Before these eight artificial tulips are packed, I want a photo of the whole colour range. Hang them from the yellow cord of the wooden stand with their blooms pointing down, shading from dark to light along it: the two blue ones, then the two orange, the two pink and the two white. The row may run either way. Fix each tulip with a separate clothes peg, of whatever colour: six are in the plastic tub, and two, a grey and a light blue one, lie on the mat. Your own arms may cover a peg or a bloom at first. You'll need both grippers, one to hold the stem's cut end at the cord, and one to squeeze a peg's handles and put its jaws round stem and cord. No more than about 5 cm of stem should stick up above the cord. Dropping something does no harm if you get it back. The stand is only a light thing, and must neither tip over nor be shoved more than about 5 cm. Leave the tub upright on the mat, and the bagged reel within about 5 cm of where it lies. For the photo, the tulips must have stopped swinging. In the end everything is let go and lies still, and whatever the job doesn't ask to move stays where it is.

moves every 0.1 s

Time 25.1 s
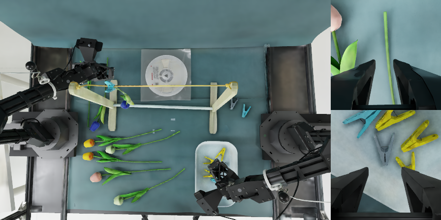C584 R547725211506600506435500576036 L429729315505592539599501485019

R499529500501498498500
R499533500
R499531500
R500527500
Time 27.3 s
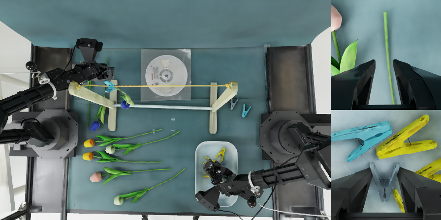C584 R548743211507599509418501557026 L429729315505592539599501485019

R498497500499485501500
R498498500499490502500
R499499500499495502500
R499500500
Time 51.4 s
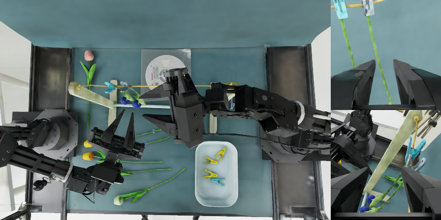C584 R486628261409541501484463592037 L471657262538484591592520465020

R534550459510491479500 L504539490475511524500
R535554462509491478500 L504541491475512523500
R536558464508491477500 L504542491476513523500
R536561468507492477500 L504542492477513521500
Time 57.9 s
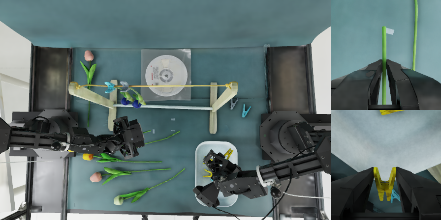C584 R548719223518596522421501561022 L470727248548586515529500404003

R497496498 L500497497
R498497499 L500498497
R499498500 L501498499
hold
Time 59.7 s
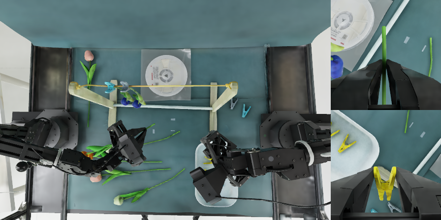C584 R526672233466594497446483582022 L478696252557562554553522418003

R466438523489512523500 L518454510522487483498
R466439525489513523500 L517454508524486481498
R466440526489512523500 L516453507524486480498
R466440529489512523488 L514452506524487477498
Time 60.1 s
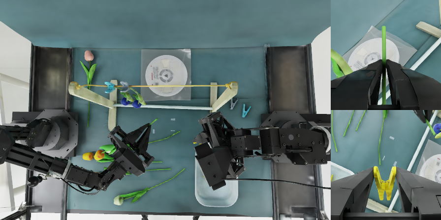C584 R515650242441580492463481591020 L483681255557531576571528435003

R465442531489513523488 L512451505525487476498
R464447534489513521493 L509453505525488475498
R463450536489513521500 L508453506525488475498
R463456540489512519500 L505455508525489474498
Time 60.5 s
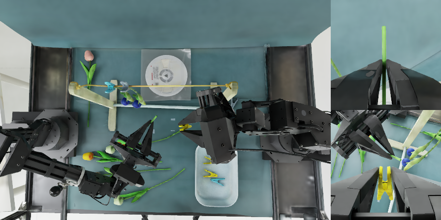C584 R505631253421561494481484597013 L486666257549492587586521453003

R463459542489512519500 L502457510525488473498
R461468546490512517500 L498458517525489473498
R459473548490512516500 L495460520524490473498
R456487542492510512500 L491468528520492478498
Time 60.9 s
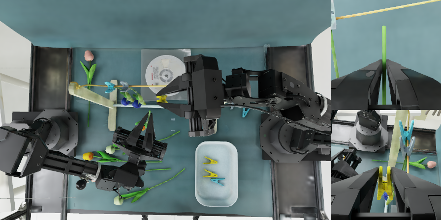C584 R492620268410544500496492600013 L485652262531456584594504467003

R455497536494508510500 L489475533516494482498
R463505521496505506500 L490486534510496489498
R473508512497503503500 L491494533505498495498
R485505506498502502500 L493498523
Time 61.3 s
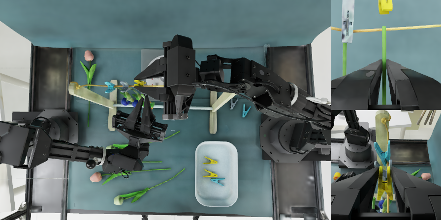C584 R482621275408538503502495600013 L483648273522444580596496471003

R492502503 L493497517
R495500502 L495496509
R496502502 L496496506
R496501502 L496496504
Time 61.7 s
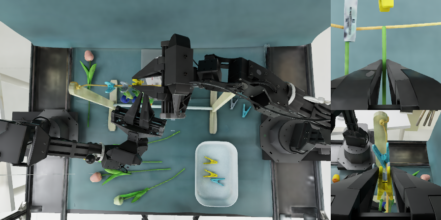C584 R481621276407538504502495600013 L483648275522444580596497471003

R496501501 L497497504
R497501501 L496496504
L496496504
L497497502
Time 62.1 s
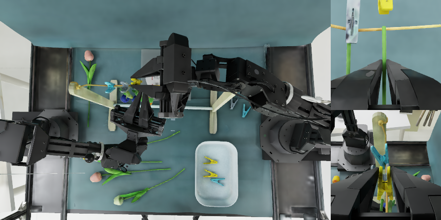C584 R480621276407537504503496600013 L482648276522444580596496471003

L499498501
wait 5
R499501500 L500499500
R498501500 L500499501
R497503500 L500499502
R497504500 L500498503
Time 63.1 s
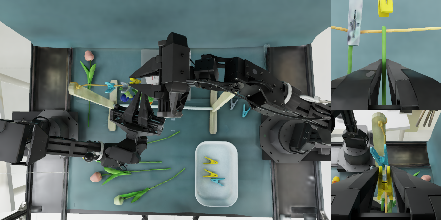C584 R479622276407537504503496600013 L482647276521443580596495471003

R498506500 L500499502
R499508500
R500512500
R501514500
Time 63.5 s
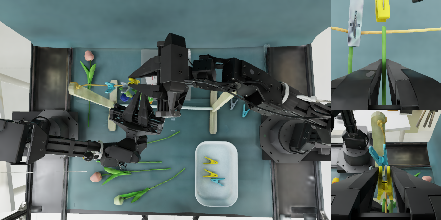C584 R479624277407537504503497600013 L482647277521443580596495471003

R503511500
R505508500
R506506500
R506507499
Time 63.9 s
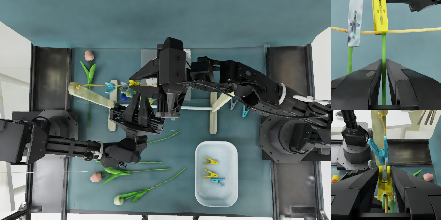C584 R478627277407537504503497600013 L482647277521444580596495471003

R506505500
R505505500500501500500
R505501500
R505500500
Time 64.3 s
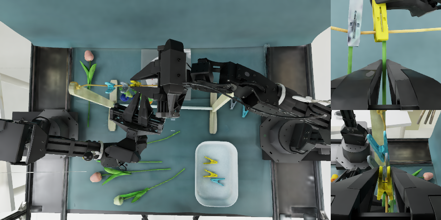C584 R479629277407537504503497600013 L482647277521444580596495471003

R505499500
R505500500
R505500500
R505500500
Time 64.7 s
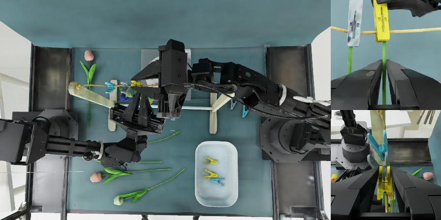C584 R479629277407537504503497600013 L482647277521444580596495471003

R503500499
R502500499
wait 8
R499501501 L500501500
R499502501 L500502499
hold
hold
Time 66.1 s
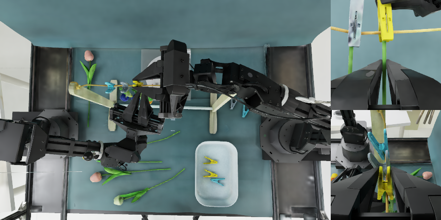C584 R480629277407537505504496600013 L481647277521443580596495471003

R498502500501500499513 L501502501
R499500500500500500513
R499501500500500500509 L501502500
R498501500 L501502499
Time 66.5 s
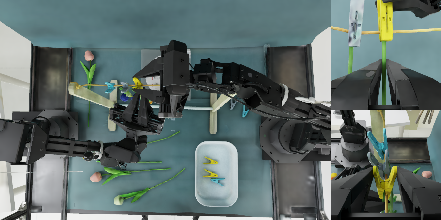C584 R480629277407537505504496600024 L481647277521443580596495471003

L501502499
hold
hold
L501502500
L501502500
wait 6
R500499500500500500510 L500499500500500500514
R500500500500500500510 L500500500500500500512
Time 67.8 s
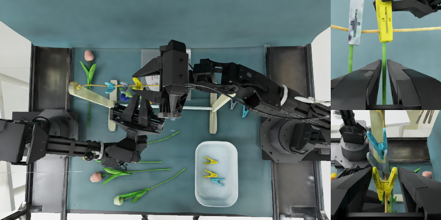C584 R480629277407537505504496600030 L482647277521444580596495471009

R500499500500500500506 L500500500500500500509
R500499500
R500500500
hold
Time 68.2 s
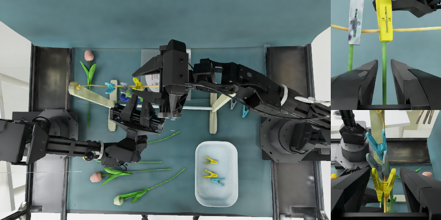C584 R479629277407537505504496600033 L482647277521444580596495471014

R506491498 L498500489
R511483497 L495500479
R523479507495504498500 L494505460496500506500
R532480516490509497500 L495510446491500512500
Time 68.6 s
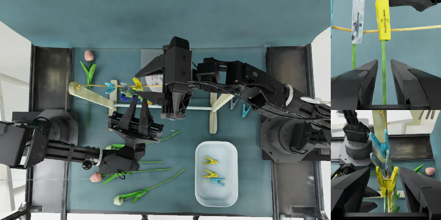C584 R483626276409540504506502600033 L480649269523447582596499472014

R542490531484516495505 L498517447485502519507
R546503542480521493505 L500520456480503523507
R547516546478524491500 L502522468478503524500
R547527545478525490500 L503523472477504525500
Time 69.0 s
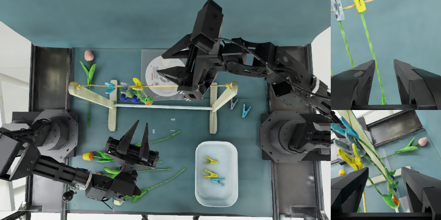C584 R497627289414549515531526591036 L481659254538475589592523468020

R547534541479525490500 L504524474476505525500
R548536539480525490500 L504524474476506524500
R549541533481525489500 L504524475476507524500
R550545529482525488500 L503525475476508524500
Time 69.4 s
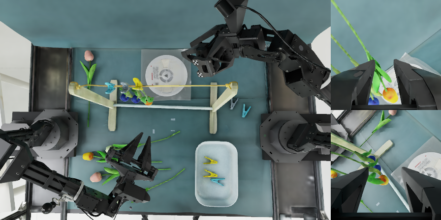C584 R513639301427564525560543568036 L482671246545514588578543454020

R551550521483524487500 L503526476476509524500
R552552516484524487500 L504527476476509523500
R553556509484523486500 L504527476476509522500
R553558504485522486500 L504526478476509521500
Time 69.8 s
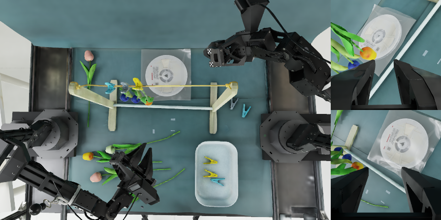C584 R530656305445578528582544537036 L482683237543551575555551434020

R553559497486520486500 L504527480477509521500
R553560492486518486500 L504527482477509520500
R552559487486517486500 L505528482478509518500
R552559484486517486500 L505530482479509518500
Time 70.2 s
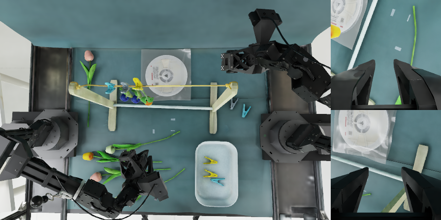C584 R546675301463590524593536510036 L482695231532578553533544416020

R550559480486516486500 L505530482479509517500
R550560477486515486500 L504530483479508516500
R549560474486514486500 L504530483479507514500
R548560472486514486500 L504531483480507513500
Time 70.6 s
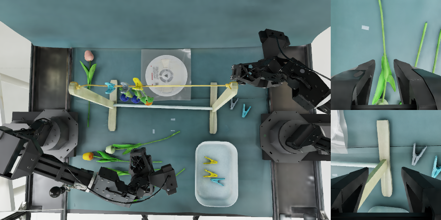C584 R561693292479597514596523487036 L481708225516594530515528405020

R546560471486513486500 L504531484480507512500
R544559470486513486500 L504531484481508512500
R539554473487511488500 L504529487483506509500
R535550475489510489500 L504527488485504507500
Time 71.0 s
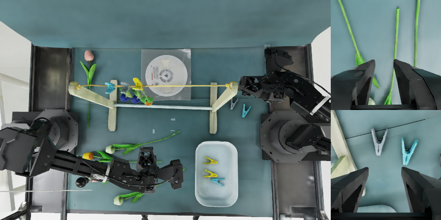C584 R573711282492600501595508471036 L480720220502600509503509400020

R528544480491507491500 L504524491489503504500
R521539484493505493500 L503523494492502502500
R515530490495503495500 L502517497495501501500
R512523493497502496500 L501512499
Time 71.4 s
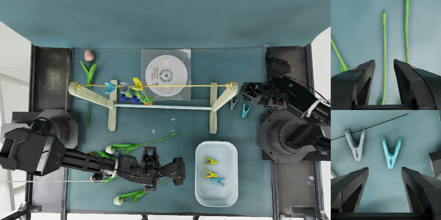C584 R578721278496600497594502465036 L480728218498600501500501400020

R510515495497501496500 L501505500
R509511495497501496500 L501501500
R509508495497501497500 L502500500
R509507495498500497500 L502499500
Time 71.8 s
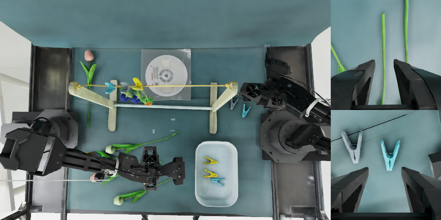C584 R578722278497600496593502465036 L480729218498600500500500400020

R509507496498500497500 L502499500
R508507496498500497500 L502498500
R506505497498500497500
R505504498
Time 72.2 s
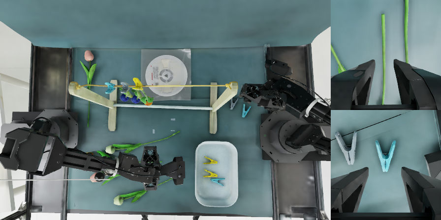C584 R579724277498600495593500464036 L481729218498600500500500400020

R503502499
R502501499
hold
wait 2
R498509499495500503511 L501506501
